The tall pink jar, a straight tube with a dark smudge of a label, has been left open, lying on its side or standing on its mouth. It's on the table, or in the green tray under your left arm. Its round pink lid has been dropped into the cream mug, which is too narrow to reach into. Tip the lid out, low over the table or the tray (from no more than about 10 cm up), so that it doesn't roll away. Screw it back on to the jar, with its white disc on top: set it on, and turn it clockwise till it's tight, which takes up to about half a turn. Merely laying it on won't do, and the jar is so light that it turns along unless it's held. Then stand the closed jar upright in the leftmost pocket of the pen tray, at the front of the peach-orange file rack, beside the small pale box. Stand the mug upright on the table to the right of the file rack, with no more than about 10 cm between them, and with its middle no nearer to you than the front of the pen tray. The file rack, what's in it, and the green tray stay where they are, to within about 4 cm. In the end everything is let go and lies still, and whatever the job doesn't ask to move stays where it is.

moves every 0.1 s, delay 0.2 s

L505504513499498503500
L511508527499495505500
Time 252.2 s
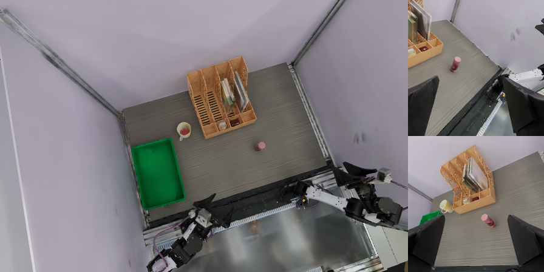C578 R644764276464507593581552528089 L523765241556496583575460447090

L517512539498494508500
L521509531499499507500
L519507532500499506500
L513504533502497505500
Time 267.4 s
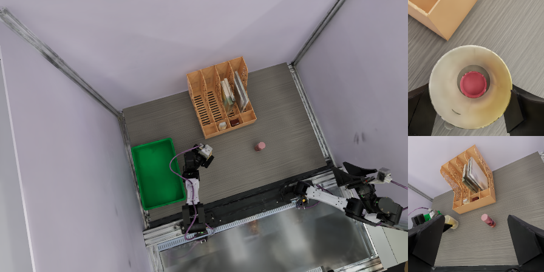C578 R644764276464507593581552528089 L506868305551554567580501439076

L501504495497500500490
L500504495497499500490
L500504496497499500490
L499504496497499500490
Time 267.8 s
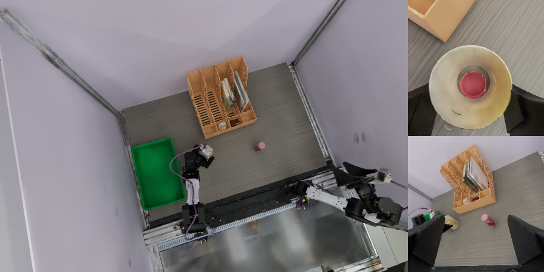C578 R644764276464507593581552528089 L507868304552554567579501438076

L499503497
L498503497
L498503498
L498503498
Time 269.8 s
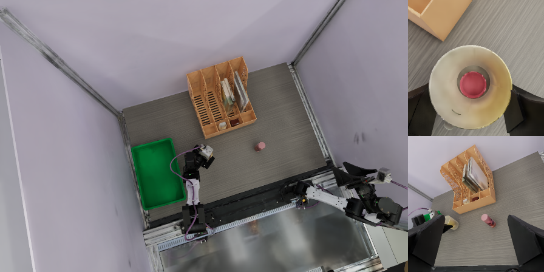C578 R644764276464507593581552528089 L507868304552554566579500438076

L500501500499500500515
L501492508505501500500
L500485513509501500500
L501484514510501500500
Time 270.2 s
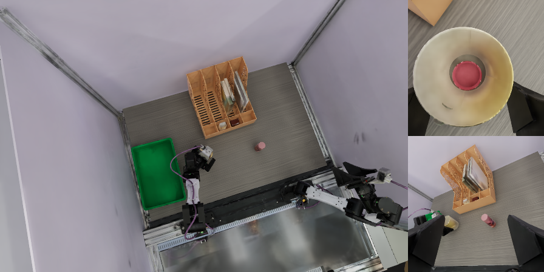C578 R644764276464507593581552528089 L507873299550561561580494440089

L501484514510501500500
L494477504509501500500
L488472493507501500500
L483466480506502499500
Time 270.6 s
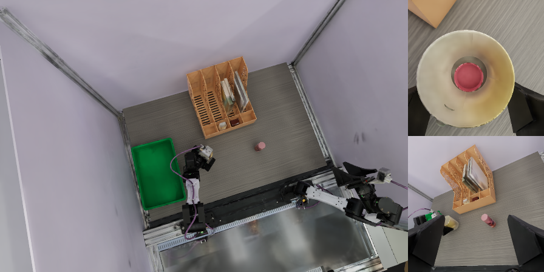C578 R644764276464507593581552528089 L506872301550559563580497440089

L480465469503502499500
L479467458500504499500
L480469452497504499500
L479471447494501500500
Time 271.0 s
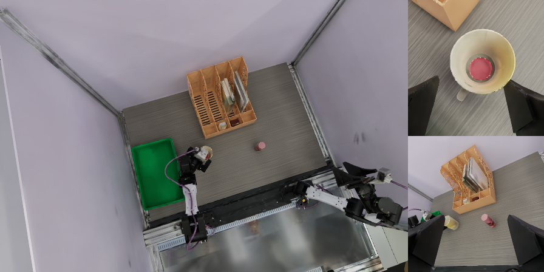C578 R644764276464507593581552528089 L498859297547554570582502443089

L478470446493498500500
L481472452492495501500
L485476459492494501500
L492485466492495500500
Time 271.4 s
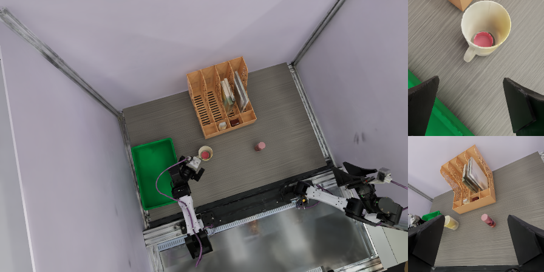C578 R644764276464507593581552528089 L487849283541557571586502449089

L493490472492496500500
L492493477493496501500
L490492481495496502500
L492491485497497503500
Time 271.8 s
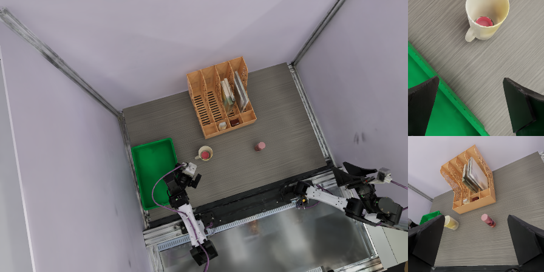C578 R644764276464507593581552528089 L484845275537561570589498455089

L495492489498498503500
L495492492498499503500
L494492493498498503500
L493491492498498503500
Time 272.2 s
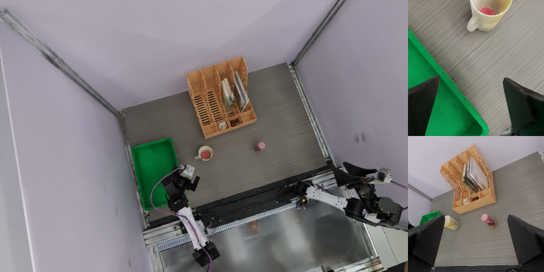C578 R644764276464507593581552528089 L483844272534563570591497458089

L492491491499498503500
L493491492499498503500
L495492494
L497493496
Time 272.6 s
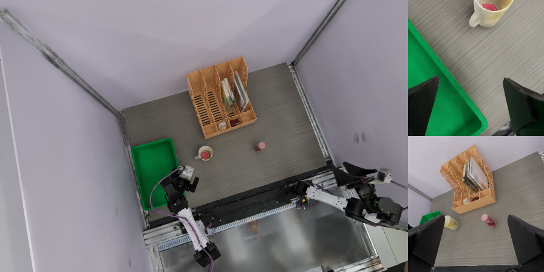C578 R644764276464507593581552528089 L481843270531564570592497461089

L498494498
L498494498
L498494499
L498494499
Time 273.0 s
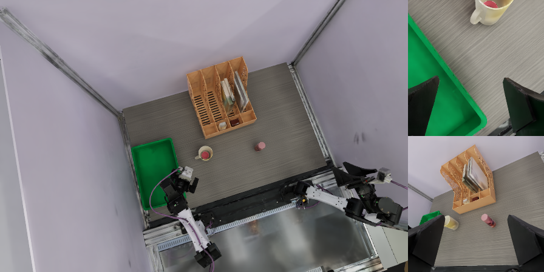C578 R644764276464507593581552528089 L481843269531565570592497462089

L498494500
L499497499
L499499499
hold
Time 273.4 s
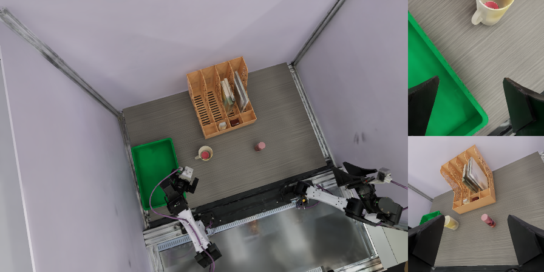C578 R644764276464507593581552528089 L480841269530565570592499461089

hold
hold
hold
R497499501
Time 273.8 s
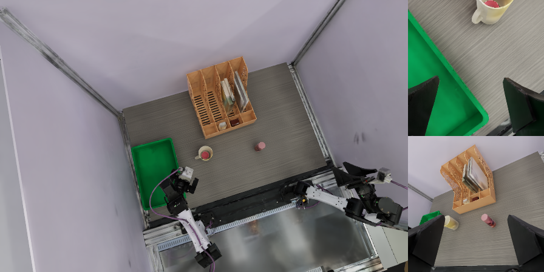C578 R644764276464507593581552528089 L480842269530565570592499461089

R489498504500499499500
R475495508500497497500
R457492513500495495500
R437489519501492493500
R419490525501490490500
R405493528502488490500
R396496529503486490500
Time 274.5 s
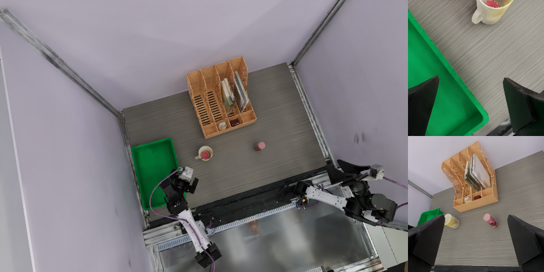C578 R631763280460511591583547531089 L480841269530565570592499461089

R389502529504484491500
R385508528505482492500
R381516528505481493500
R380525526506480493500
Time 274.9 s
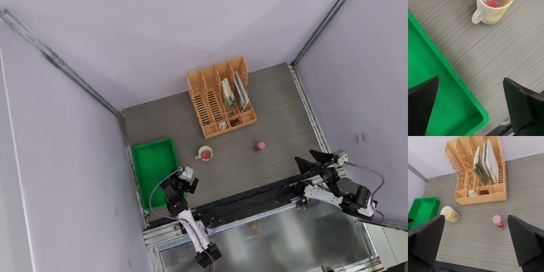C578 R599768291451520585585534541089 L480841269530565570592499461089

R380535523507479494500
R384544519507478495500
R389554514507477496500
R398556508508477498500
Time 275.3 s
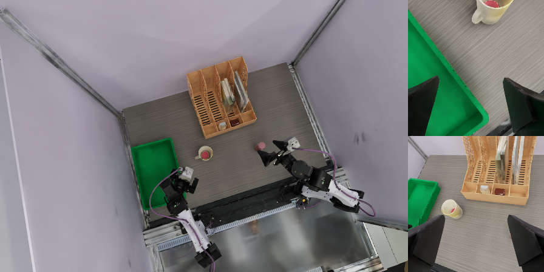C578 R563786301441531574581521556089 L480842269530565570592499461089

R406561504509477499500
R415566499509477499500
R425568496508477500500
R436568492508478501500
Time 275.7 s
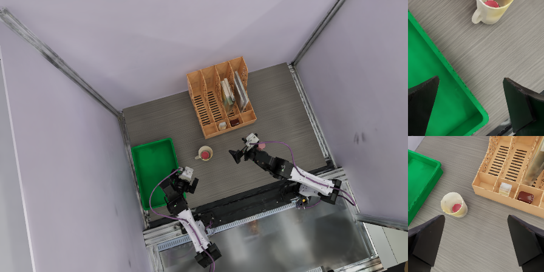C578 R536814305431539561569511571089 L480842269530565570592499461089

R446564489508479502500
R455560486508480503500
R462553484507481504500
R470546484507483505500
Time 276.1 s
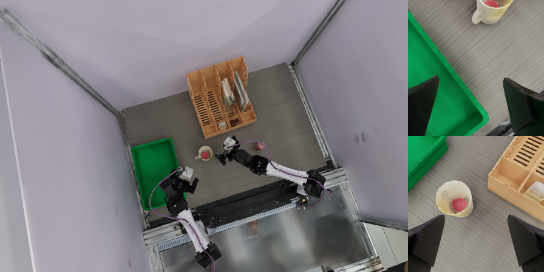C578 R521843304425545548556505583089 L480842269530565570592499461089

R476537485506485505500
R480527486506487506500
R483516488506489506500
R486505490505491506500
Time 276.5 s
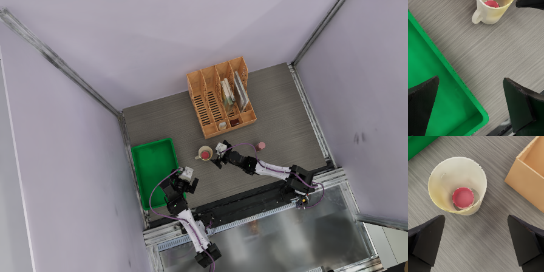C578 R516862301420547538544502590089 L480842269530565570592499461089

R489496492504494506500
R491491493504496506500
R492491494503497505500
R494494494503497504500
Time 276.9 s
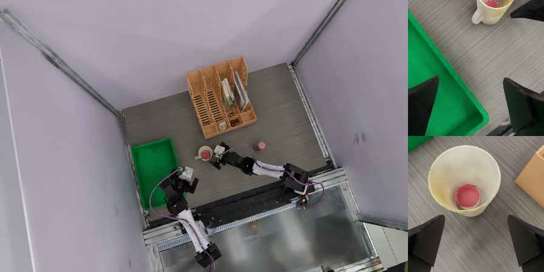C578 R515865300417544535540501592089 L480841269530565570592499461089

R494494495502497503500
R495494495502497503500
R495496495502498502500
R497497496
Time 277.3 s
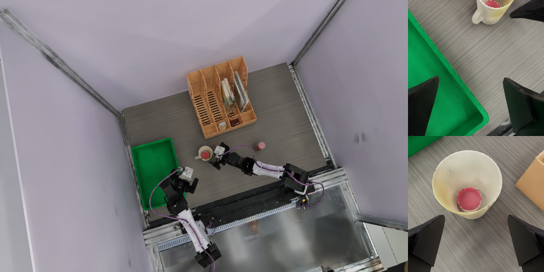C578 R514864300416542535539501592089 L480841269530565570592499461089

R498499498
R500500501
R501501502
R502501502
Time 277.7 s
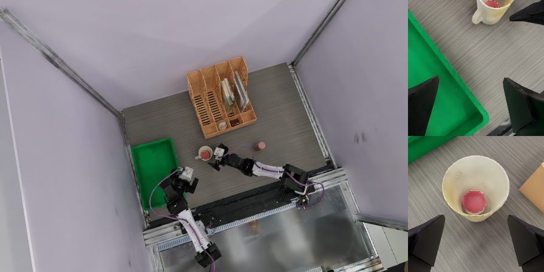C578 R513864298415540534537500593089 L480841269530565570592499461089

R501501502
R501501502
R501501502
R501501502
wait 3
R495512503501500506500
R490522505503500510500
R490523504503500510500
R486517505503500511500
R481499507504500513500
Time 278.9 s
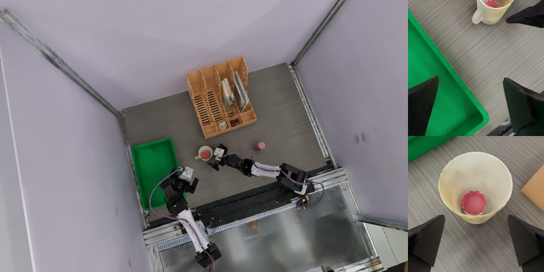C578 R512872298414538534537500593089 L480841269530565570592499461089

R477490509505500515500
R479491508504500513500
R480488507503500512500
R479482507503500511500
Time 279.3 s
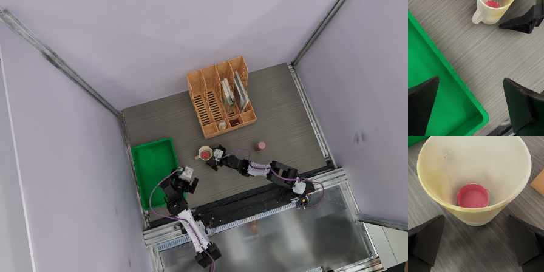C578 R510879299412533535537500593089 L480841269530565570592499461089

R479479507503500510500
R479481507502500509500
R481485507502500507500
R483489507501500506500
